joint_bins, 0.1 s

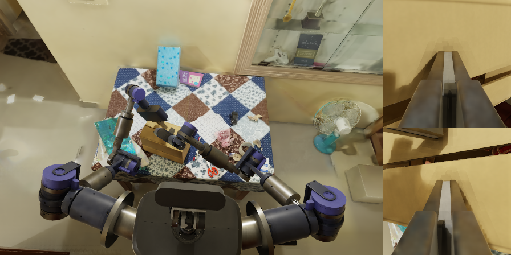R joints 148 -105 -133 -71 14 87 88, 450 170 225, 48 34 -80, -25 -83 -50, 0. L joints 42 96 -90 -79 -32 119 -22, 511 175 220, -14 -48 -87, -24 -83 50, 0. Camera -133 -1 1391, 49 2 -87, 7 -100 2

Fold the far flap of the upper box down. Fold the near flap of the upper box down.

128 128 128 128 128 127 128 0 129 127 130 128 126 126 127 0
